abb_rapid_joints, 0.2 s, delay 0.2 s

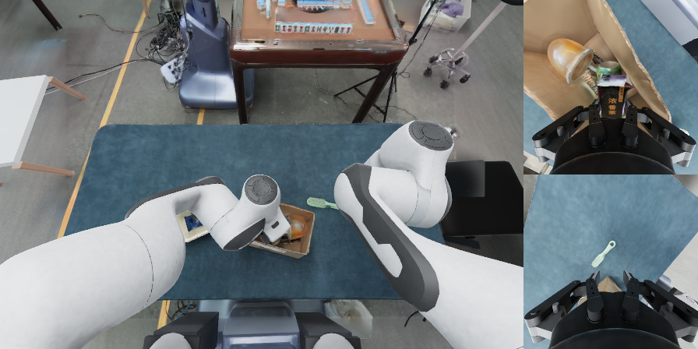R joints -15 -11 8 -141 2 130 5, 455 -298 242, 1 0 -100, -85 -53 0, 47. L joints 19 13 -52 -140 19 147 48, 401 -22 114, 0 0 -100, -63 78 0, 43. Camera 241 -22 890, 40 0 -92, 1 -100 1
T_ROB_R: MoveAbsJ [-14.8,-11.1,8.5,-140.8,2.2,129.9,5.3], vmax, fine, tool0;
T_ROB_R: g_MoveTo 47.4;
T_ROB_L: MoveAbsJ [19.4,13.2,-51.7,-139.8,19.2,146.6,47.9], vmax, fine, tool0;
T_ROB_L: g_MoveTo 43.1;

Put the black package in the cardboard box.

T_ROB_R: g_MoveTo 47.8;
T_ROB_L: MoveAbsJ [18.8,13.6,-51.1,-139.8,20.1,146.9,47.1], vmax, fine, tool0;
T_ROB_L: g_MoveTo 54.1;
